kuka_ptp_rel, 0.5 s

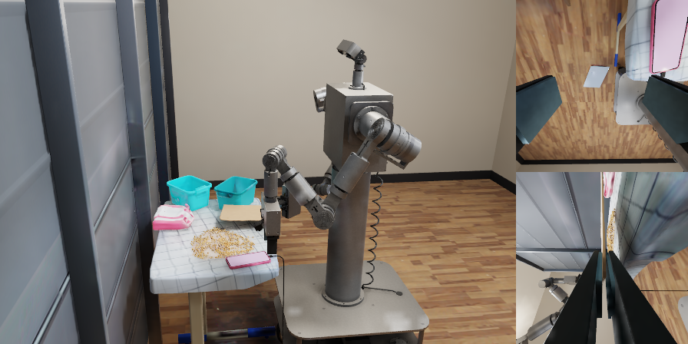R joints 76 -91 48 69 6 32 -105, 297 -118 48, 79 62 0, 0 -1 -100, 3. L joints -121 -89 107 -111 -15 139 -25, 385 407 158, 0 0 -100, -1 -100 0, 82. Camera 553 1716 885, -9 -93 -34, -100 10 0

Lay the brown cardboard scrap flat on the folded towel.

R: PTP_REL {A1 -0.06, A2 -0.82, A3 -0.02, A4 9.30, A5 -1.99, A6 -11.26, A7 0.28}
R: GRIP(0.0)
